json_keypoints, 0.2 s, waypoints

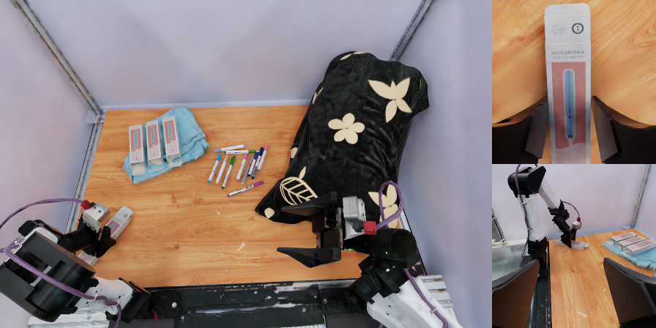R 127 -72 335, 15 95 26, 99 -15 -2, 81. L 200 454 19, 54 -37 -76, -55 -83 1, 55. Camera -34 21 902, 49 -2 -87, -2 -100 1
{"right": {"points": [109.4, -186.5, 303.9, 77.2, -64.5, 335.9, 177.1, -79.5, 334.4]}, "left": {"points": [135.6, 498.5, 110.1, 179.2, 422.9, 19.5, 220.9, 485.7, 18.5]}}

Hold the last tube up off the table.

{"right": {"points": [109.5, -186.5, 303.7, 76.8, -64.4, 335.9, 177.4, -79.6, 334.4]}, "left": {"points": [135.5, 498.8, 111.3, 180.5, 421.8, 22.8, 221.8, 483.9, 21.2]}}
